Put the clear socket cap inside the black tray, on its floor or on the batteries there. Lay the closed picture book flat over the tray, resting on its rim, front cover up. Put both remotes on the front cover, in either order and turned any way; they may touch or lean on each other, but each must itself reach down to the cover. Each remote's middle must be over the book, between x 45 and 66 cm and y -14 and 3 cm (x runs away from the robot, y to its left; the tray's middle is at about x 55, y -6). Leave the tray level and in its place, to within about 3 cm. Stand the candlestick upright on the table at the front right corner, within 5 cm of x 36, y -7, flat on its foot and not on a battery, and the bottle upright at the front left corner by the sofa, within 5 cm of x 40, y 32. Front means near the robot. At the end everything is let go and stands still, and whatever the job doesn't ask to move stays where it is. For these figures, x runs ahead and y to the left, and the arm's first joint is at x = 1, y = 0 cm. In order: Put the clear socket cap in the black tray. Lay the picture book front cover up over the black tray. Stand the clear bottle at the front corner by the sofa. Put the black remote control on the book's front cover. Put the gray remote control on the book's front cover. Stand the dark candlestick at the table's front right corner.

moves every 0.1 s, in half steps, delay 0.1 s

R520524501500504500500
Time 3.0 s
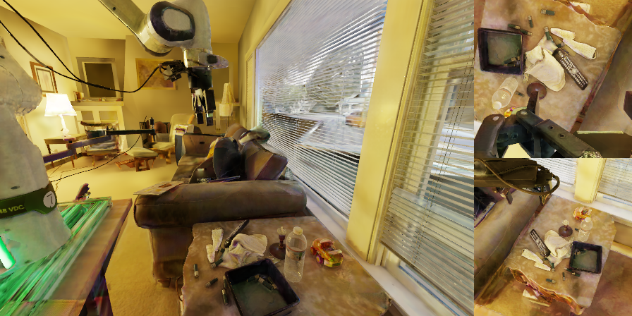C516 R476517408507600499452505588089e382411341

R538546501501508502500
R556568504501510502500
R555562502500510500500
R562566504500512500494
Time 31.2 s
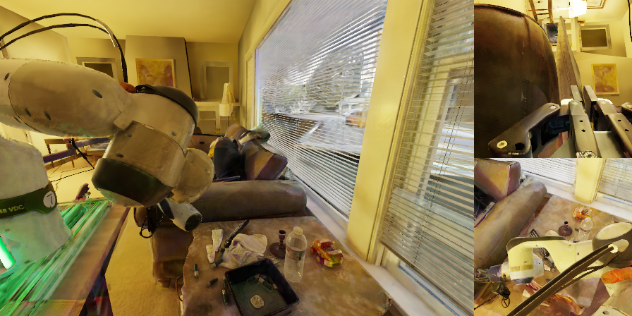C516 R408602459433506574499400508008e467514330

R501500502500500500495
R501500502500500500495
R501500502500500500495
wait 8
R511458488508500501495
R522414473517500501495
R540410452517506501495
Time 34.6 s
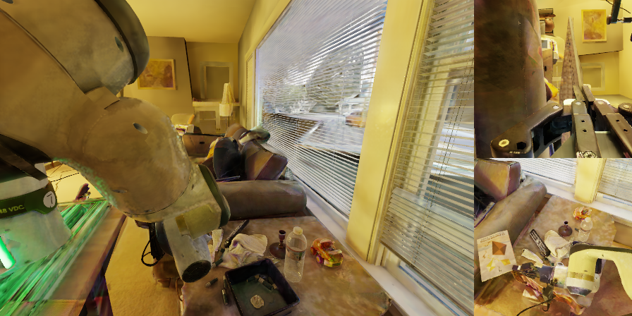C516 R447591416461502592501400503005e457489294

R547494435503514500495
R553496427503516500495
R542496442503514500495
R544496438504514499495
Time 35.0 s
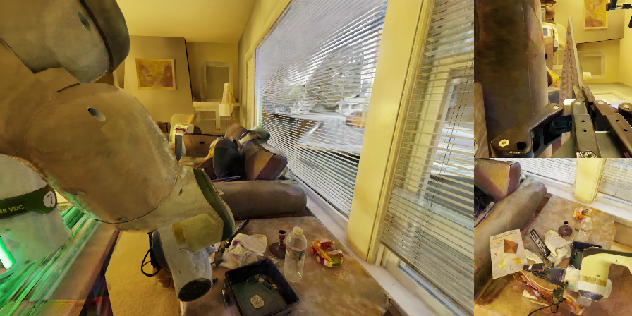C516 R454592407467503594501400503005e454487290

R546496434506514500495
R552498426506516500495
R540496439503514500495
R540496436503514500495
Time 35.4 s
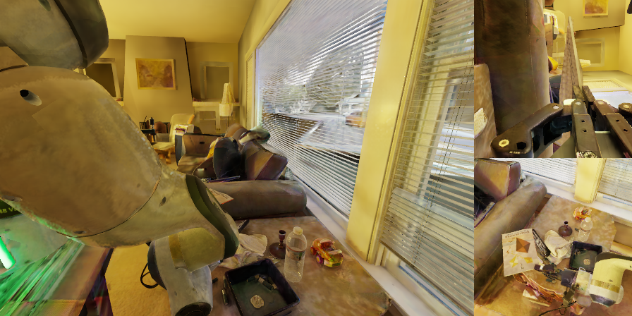C516 R461592398474502597502400503005e450485285

R540496433503514500495
R545498424504516502495
R537498439504514502495
R537498433504514502495
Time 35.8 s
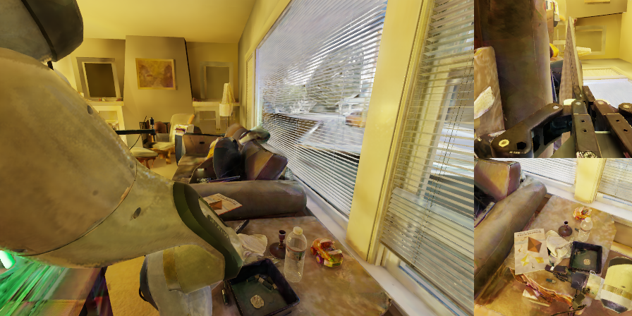C516 R468593388481503598501400503005e447484282

R539498432504514502495
R543500422503516503495
R534500436503514503495
R534500433503514503495
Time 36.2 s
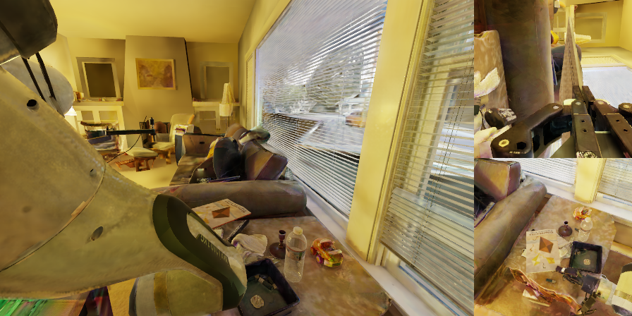C516 R474594378488503599501400503005e443483278

R536500429504516505495
R541500419504516505495
R534500436504514505495
R533500431504514505495
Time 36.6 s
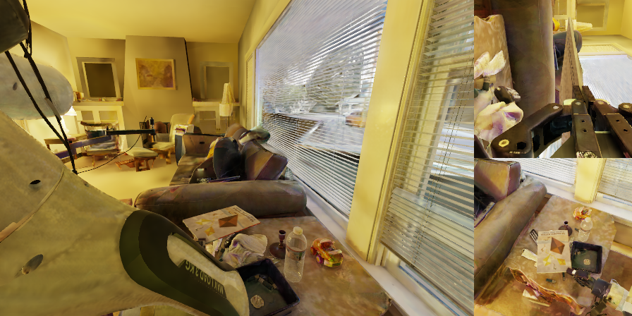C516 R479595367495503600500400503005e440483276

R534500430505516506495
R538502419504518507495
R531502435505514506495
R533504431505516506495
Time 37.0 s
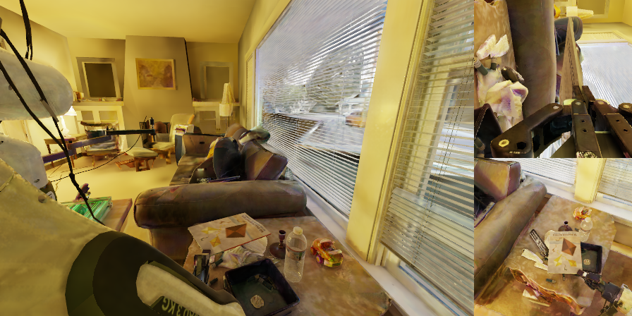C516 R484595357501504600501400504005e437484273

R534508430505516506495
R541512422505518506495
R532512440507516505495
R538530446507516505495
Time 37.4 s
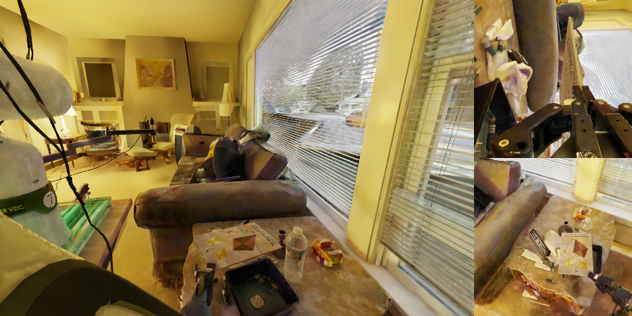C516 R489596346508505600501400505005e434484271

R543548455507516505495
R548564455507516505495
R546582473510512505495
R542594490510508505495
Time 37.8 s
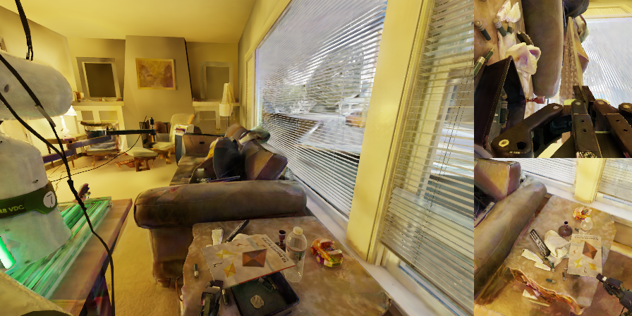C516 R495601338514506599502400506005e434489270

R535602507510506505495
R526588514508502503495
R516580512507500505495e529590536
R509570508507500505495e527576534
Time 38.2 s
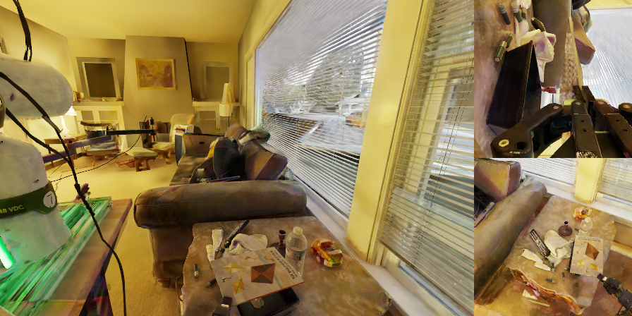C516 R500612338517504598502400504005e435501272

R507564502505500503495
R506556500
R504548502
R501542502505502503495
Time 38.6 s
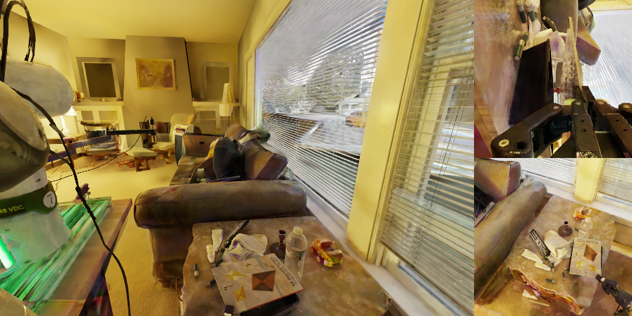C516 R501620338516504599503400504005e438509276

R498538501505502503495e514542525
R497536503505502503495e517538528
R498534504
R498534504
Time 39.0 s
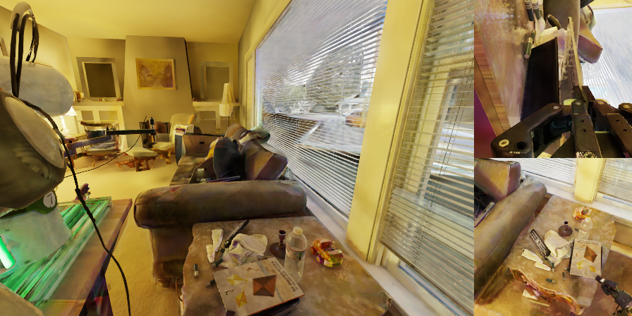C516 R501623338517503599504400502005e439513278

R497534505
R494532502
R493528504
R493526504e508520515
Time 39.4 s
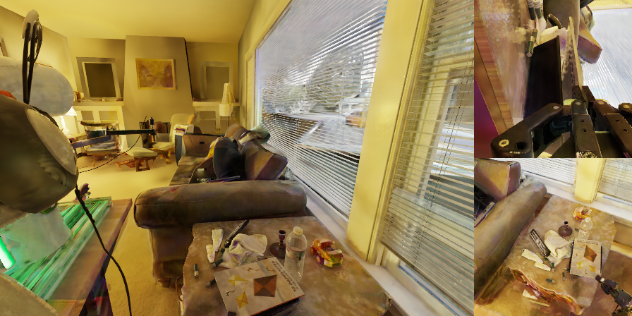C516 R502624338516502599503400502005e441514279

R493524504
R493524504
R493520504
R494516502
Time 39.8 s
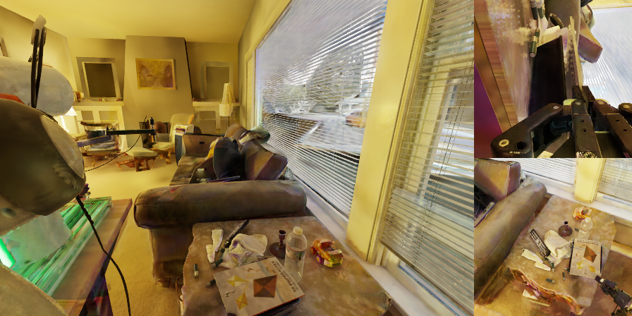C516 R502626338517502599504400502005e441516280

R496508501
hold
hold
R499496498
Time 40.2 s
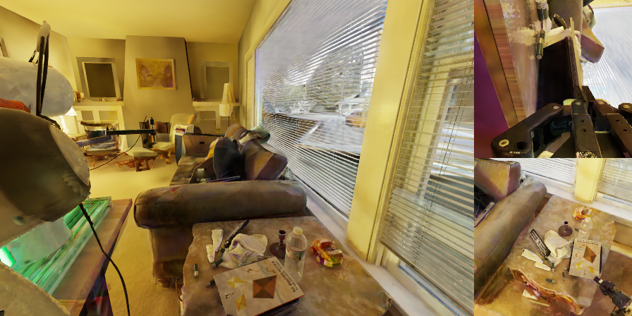C516 R501628339517502598504400501005e441517281

R499496498
R500496500
R500496500
R500496500
R500496500
R500496500
R500496500
R500496500
R500496500
R500496500
R500496500
R500496500
R500496500
R500496500
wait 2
R497498503
R497498503
R498498501500500500525
R498498501500500500525
